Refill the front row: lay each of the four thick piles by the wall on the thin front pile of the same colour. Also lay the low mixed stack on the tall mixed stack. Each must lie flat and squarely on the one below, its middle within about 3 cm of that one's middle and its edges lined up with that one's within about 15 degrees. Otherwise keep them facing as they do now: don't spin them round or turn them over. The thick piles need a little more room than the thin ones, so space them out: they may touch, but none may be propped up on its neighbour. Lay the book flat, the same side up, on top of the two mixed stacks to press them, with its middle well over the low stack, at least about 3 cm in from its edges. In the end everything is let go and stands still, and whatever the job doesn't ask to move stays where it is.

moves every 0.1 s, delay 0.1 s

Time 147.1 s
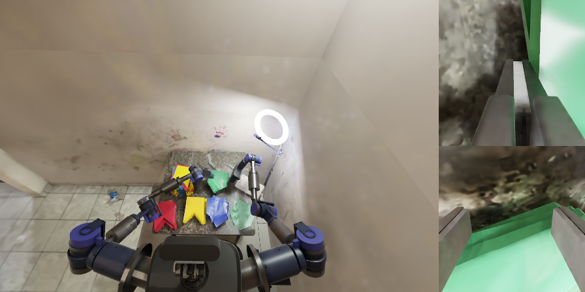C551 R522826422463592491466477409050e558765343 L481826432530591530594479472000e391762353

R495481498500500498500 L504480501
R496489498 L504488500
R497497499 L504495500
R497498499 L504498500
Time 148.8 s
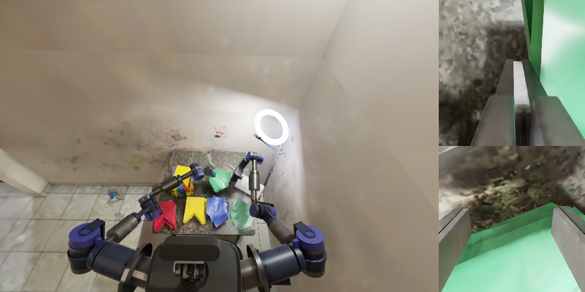C551 R527817418466594491462477410050e557766341 L486818430531591529593479469000e394759354

R503497495 L512495495
R503497495 L511496495
R507496493500498500500e508507497 L514495493
R503497495e508505498 L512496494e502494504
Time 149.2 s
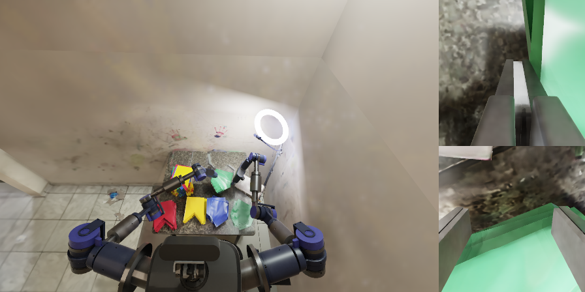C551 R530816415467594490462477410050e559768340 L490817427531591529593479469000e396758354

R504497495 L512496495e501494505
R507496493 L514495494500501499500
R504498494 L512495495
R503497495 L512496494
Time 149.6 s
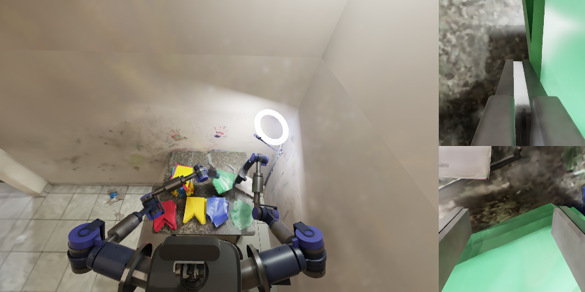C551 R533815413467594490461477411051e561770339 L493816426531591529592479468000e397757355

R506496493501499501500 L515495493
R504498495 L512496495
R504498495 L512496494
R506496492 L515496492e503495503
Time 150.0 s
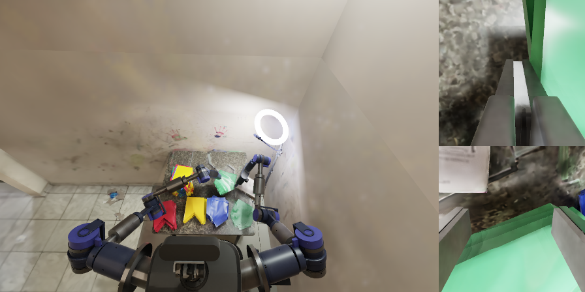C551 R537814410467594491460477411051e562772337 L497815423531591529592479468000e399756355

R503497494 L512496494e501494504
R504498495500498500500 L512496495500501498500
R507497493 L515495493
R504497495 L512496494
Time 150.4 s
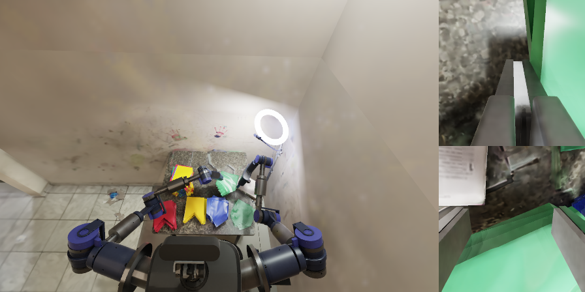C551 R540814408468594490460477411051e564774336 L500814421531591528592479467000e401755355

R504498495 L512496494
R507497493 L515496493
R504497495 L512496494e503492504
R503498495 L512496494e502492505
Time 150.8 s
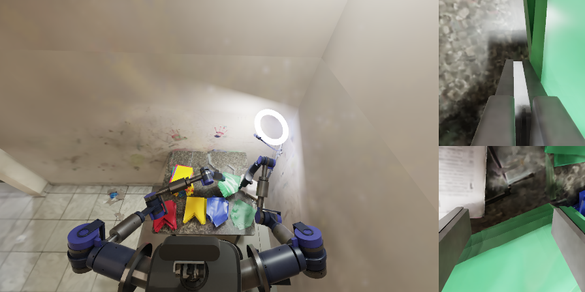C551 R544813405468594490459477412051e565775334 L504814419531591528592479467000e403754355

R506497493501498500500 L515496493500501499500
R504498494 L512496494
R504498494 L512496494
R507497493 L515496492
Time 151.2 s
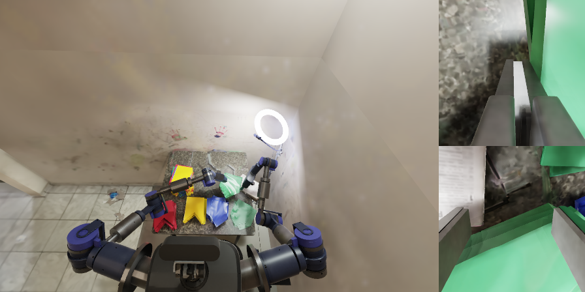C551 R547812403469595490459478412051e567777333 L507813417531591528592479466000e405751356

R504498495 L512496494
R503498495 L512496493e501492504
R506497492500498501500 L515496491e503491505
R504498494 L512496495
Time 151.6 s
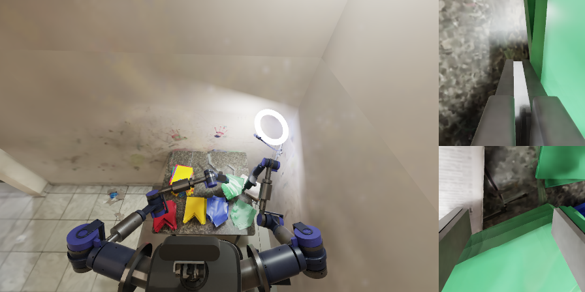C551 R551811400469595490458477412051e569778332 L511812414531591528592480466000e407750356

R504498494 L512496494
R506498492 L515496491500501498500
R503499495 L512497493
R503498494501498500500 L512497493e503493503
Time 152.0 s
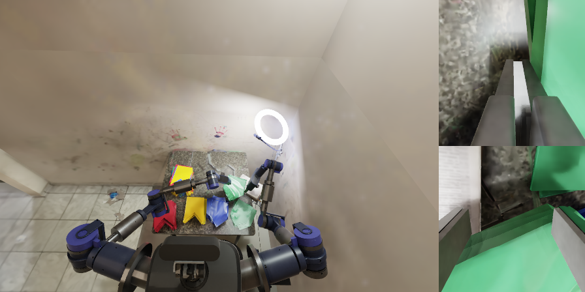C551 R554811397469595490458477412051e570779330 L514812412531591528591479465000e409748356

R506497491 L515497491e505491503
R503499494 L512496494
R503499494 L512496493
R506498491 L514497490
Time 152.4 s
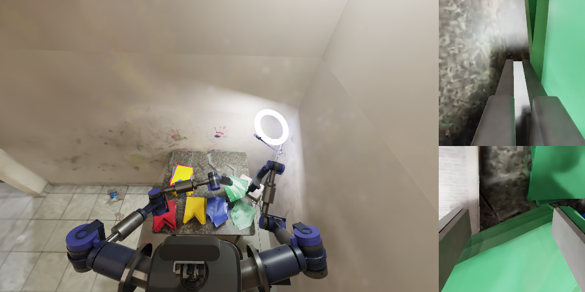C551 R557810394470595490457478413051e572781328 L517811409531591528591479465000e411746357

R503499494 L512497492
R503499494500498501500 L512497492e503492504
R505499491 L513498490500501498500e504490504
R502499494 L511497493
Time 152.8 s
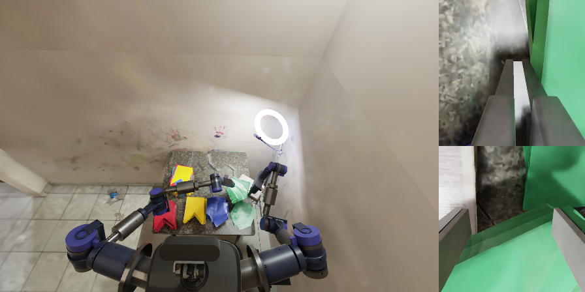C551 R559810391470595490456477413051e573782327 L520811406531591528591480464000e413745357

R503499493 L511497492
R505499490501497500500 L514497489
R502499493 L511498492
R502500493 L510498491e504492502
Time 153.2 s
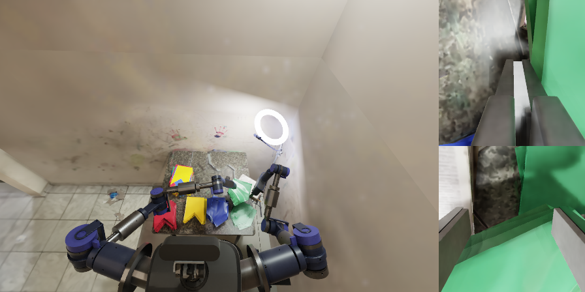C551 R562810388471595490456478413051e575784324 L523811403532591528591479463000e414743357

R504500490 L513498488e505491502
R502500492 L511498492
R502500492500498501500 L510498491500501499500
R503501489 L512499488
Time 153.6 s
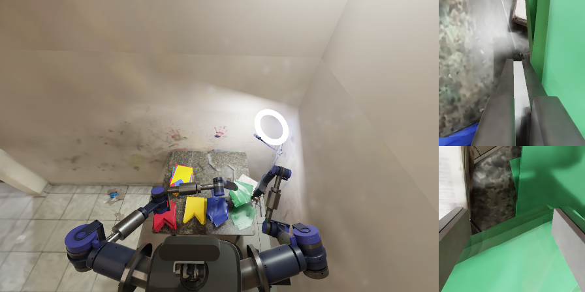C551 R564810385471595490455478413051e576785322 L525811400532591528591480463000e415742357

R501501493 L510499491
R501501492501497500500 L509499490e501494502
R502501489501497500500 L511500487e502493503
R500501492500497501500 L509499491
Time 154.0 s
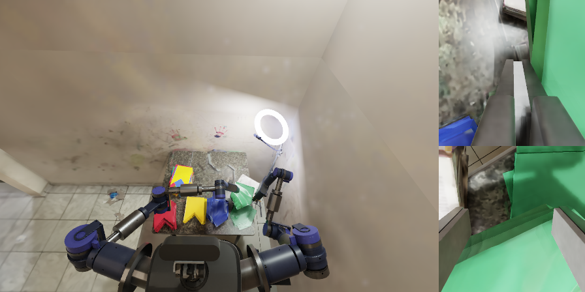C551 R567811380472596490455478414051e577786319 L527812396531591528591480463000e417741356

R499501492500497501500 L508499491
R500502489 L509500487499501498500
R500502492501497501500 L508500489
R499502491501497501500 L507501489
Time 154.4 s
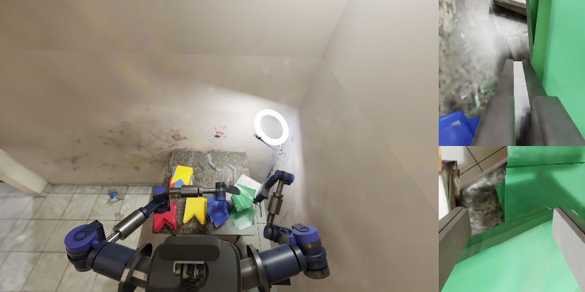C551 R568812377473596489454477414051e578788316 L529813393532591527590480462000e418740356

R498503488 L507503486e500497502
R497502492 L506501490e499494504
R497503492 L506500491
R497504488 L506502487
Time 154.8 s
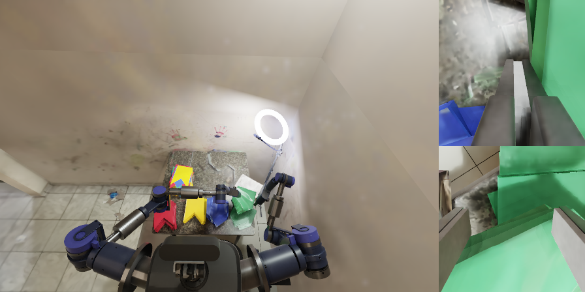C551 R568814373473596490454478414051e578789312 L529814389532591527590480462000e418740357

R497503491 L505502490
R497503492500497501500 L505502490
R496504489 L505503487500501498500e499498502
R496503492 L505502490e499496503
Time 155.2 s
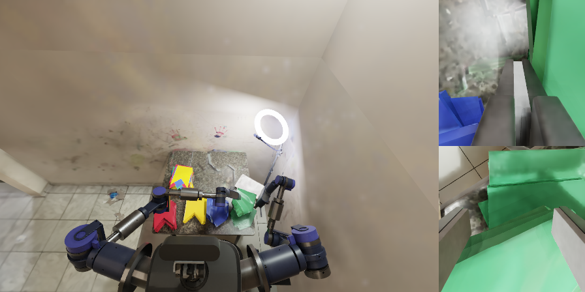C551 R568816368473596489454477414051e578791308 L529816385532591527590480461000e417741356

R496503492501498501500e506504491 L505501490
R497504489e506505487 L505503486
R497503492501497500500 L505502490
R496504492501497500500 L505502490
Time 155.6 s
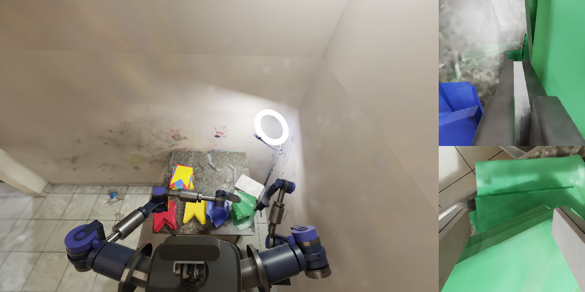C551 R568817365474596489453478415051e579792304 L529818382532591527590480461000e417741356

R496505489500497501500 L505503487
R497503492500497501500 L506502490e501497501
R497503493501497501500 L506502491e501496502
R496505491501497501500 L505503489
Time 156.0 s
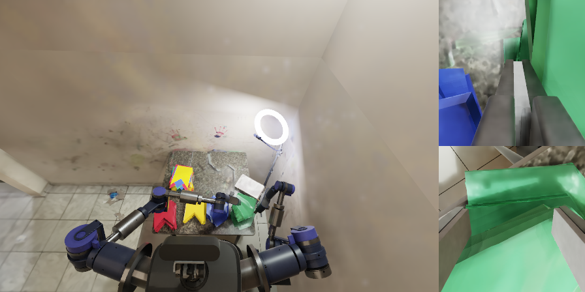C551 R568819362474596489452478415051e579793300 L529820378532591527590480461000e417742356

R496505491501497501500e506503490 L505503490
R496504493501497501500e508503491 L505503491
R497505494500496501500 L505503492499501498500
R497505495500497502500 L505504492
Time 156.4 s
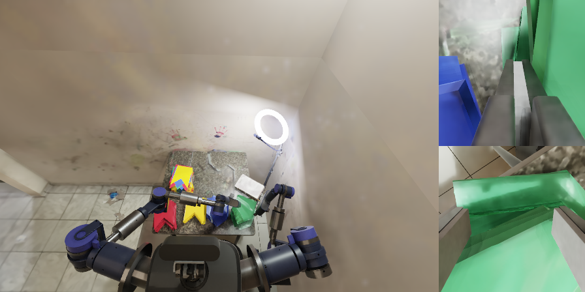C551 R568821358475596489452478415051e581794296 L529822375532591527590480461000e417742356

R496504496501497502500 L505503493
R496504498501497501500 L505503495e502496501
R497504499501497501500 L505503496e502496501
R497504500501497501500 L505502497
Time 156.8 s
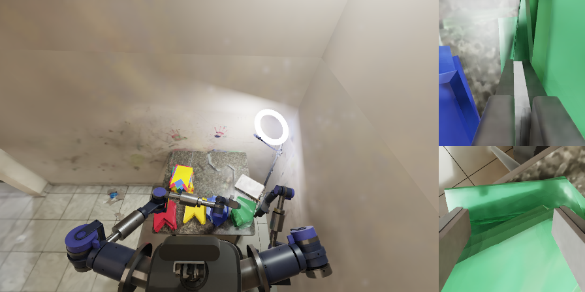C551 R568823357475596489452477415051e581795293 L529824374533591527589480460000e417743356

R496504500501497501500 L505502497
R496503500501497501500e506501498 L505502497
R497503500501497502500e507501498 L505502497
R497502500501496502500 L505501497
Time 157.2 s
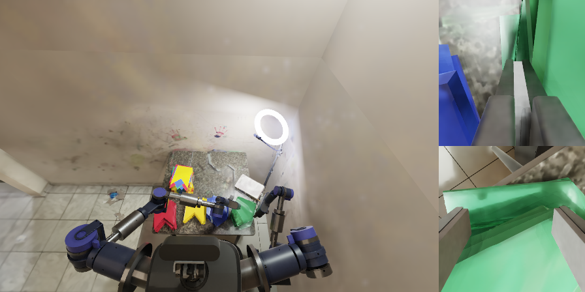C551 R568825357475596489452478415051e582795292 L529826374533591527589480460000e417743355

R496502499501496501500 L505501497
R497502500501497501500 L505501498
R497502500500497501500 L505500498e502495502
R496502500500497501500 L506500497e503494502
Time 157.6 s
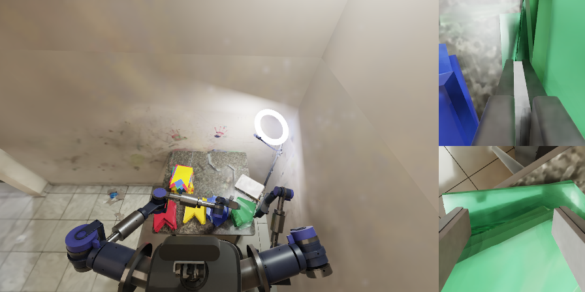C551 R568827357475596489452477415051e583795291 L529827374533591527589479460000e417743355

R496501500501497501500 L505500497
R497501500501497502500 L505500497
R497502500501497502500e506501499 L505500497
R496502500501497501500e506501499 L505500497
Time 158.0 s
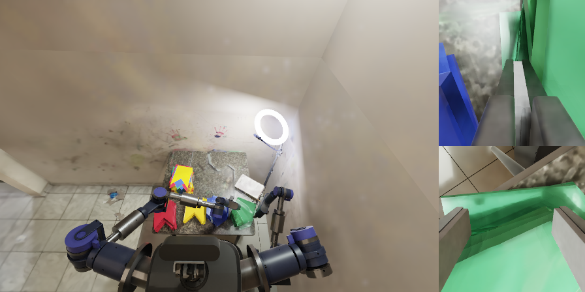C551 R568828357475596488452477415051e583795291 L529828374533591527589480460000e417742355

R497501500501497501500 L506500497
R497501500501497501500 L505501497
R496502500501497501500 L505501497
R496502500501497502500 L505501497
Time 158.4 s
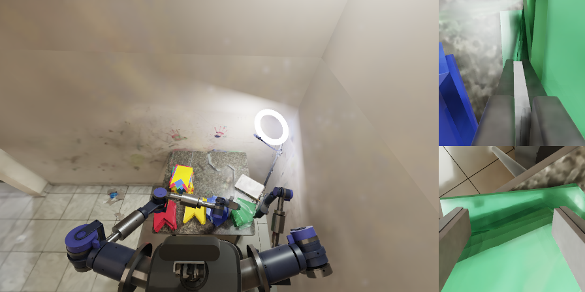C551 R568829357475596489452478415051e585795290 L529829374533591527589479460000e418742355

R497501500501497502500 L505500497
R497499500501497501500 L504499497e502495502
R496499500501497501500 L505498497e502495502
R496499501501497501500 L505497498
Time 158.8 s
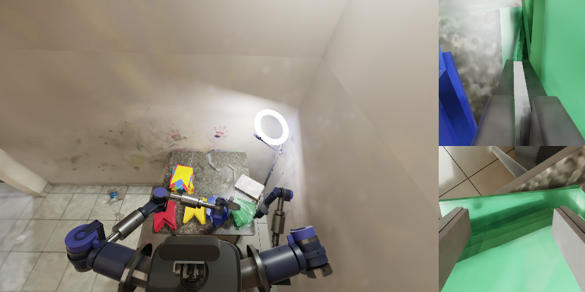C551 R568829357475596489453478415051e585795290 L529830374533591527589479460000e418742355

R497499501500497501500 L504498498
R496499500500497502500 L505498497
R496499500501497502500 L505498497
R497499500501497501500 L505498497
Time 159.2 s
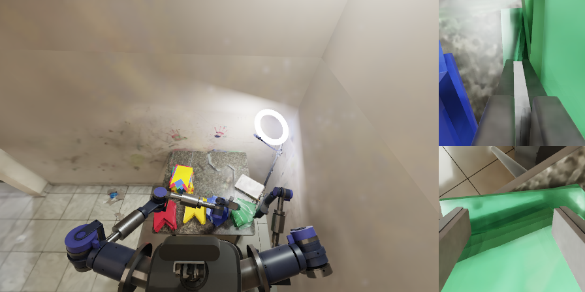C551 R568829357475596488453477415051e585795290 L529830374533591527589480460000e418742356

R497499500501497501500 L505498497
R496499500501497501500 L505498497
R501499498501497501500 L500498500
R507500495501497501500 L495498502
R508500494 L493498503
R509499495 L491499504
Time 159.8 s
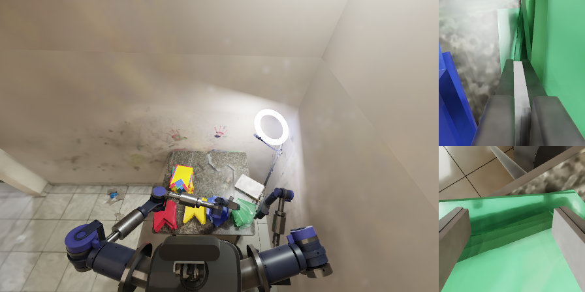C551 R568829355473596488456477413051e586795289 L529829373535590526588477459000e416742357

R508490497 L492490504
R505481498 L495480502
R502474500 L498473501
R500470501 L500470501
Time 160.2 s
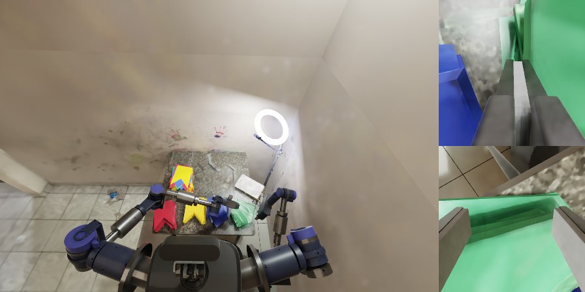C551 R570823353473595488458477412051e587795291 L528822374537589525588475459000e413739360

R500472509 L501472508
R500475517e508494532 L500474516
R500476522e509492534 L500476520
R501477523 L501477522
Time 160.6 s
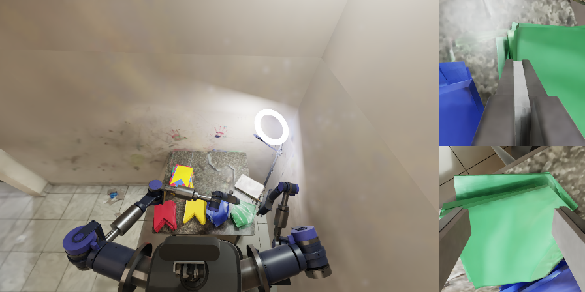C551 R570810359472595489458477412051e588793303 L528809379537589525588475459000e412733363

R501487514 L500487512
R500497504 L500497503
hold
hold
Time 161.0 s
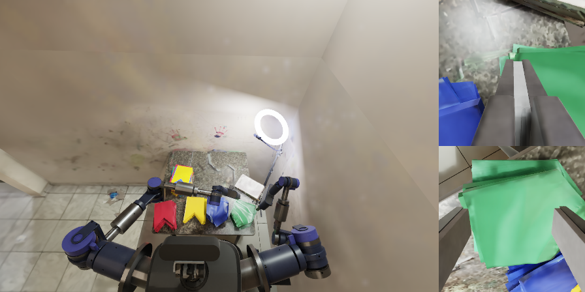C551 R570806363472595489458478412051e589791310 L529805383537589525588475459000e412730364

R505504513501502499500e501498506
R519515544503505493500e503494518
R536524574505508487500e504488531
R550525583507508483500e505485537
R553521572506506482500e505485533
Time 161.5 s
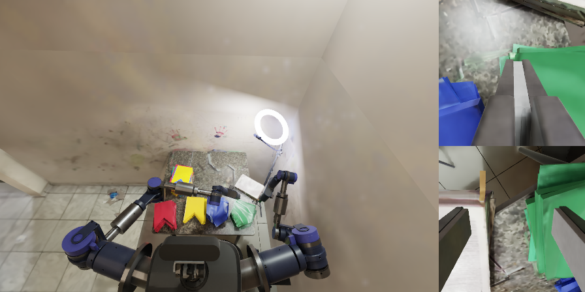C551 R584816389488599497447491416051e590787319 L529805383537589525588475459000e412730364

R537512546503503487500e504489522
R514503518501501495500e502495509
R503500503
hold
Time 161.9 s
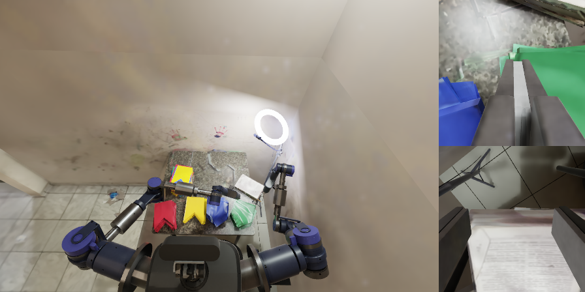C551 R594819401499600500444500417051e592784326 L529805383537589525588475459000e412730364

hold
hold
R501505497500499500524
R502510493500499500524
R502509494500500500507
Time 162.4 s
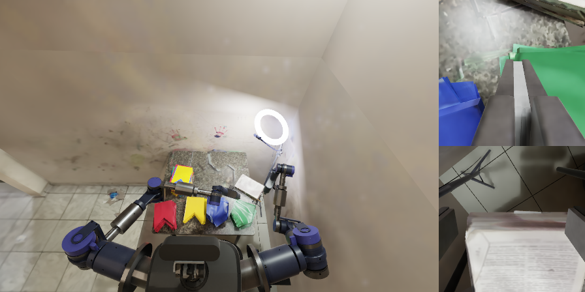C551 R595820400500600500444500417071e592785325 L529805383537589525588475459000e412730364

R501510495
R501512495
R501510495
R501511497
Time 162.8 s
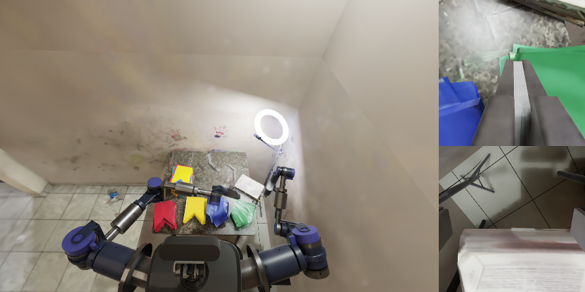C551 R597825397501600500444500417075e593786321 L529805383537589525588475459000e412730364

R500513499
R500511500
R500511500
R499513500
